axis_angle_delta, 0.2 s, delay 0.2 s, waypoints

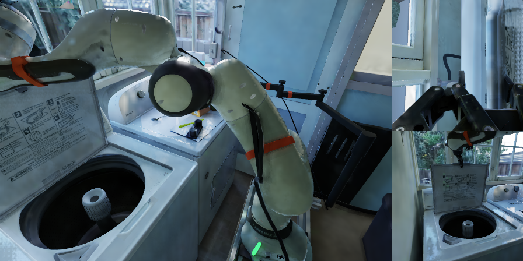R 833 107 407, 54 -42 -73, -79 5 -61, 45. Camera 43 437 647, 35 -76 -55, -91 -42 0

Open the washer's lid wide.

position: -0.7 0.3 0.2; rotation: 0.12 -0.05 0.99 0.6; gripper: 4.5
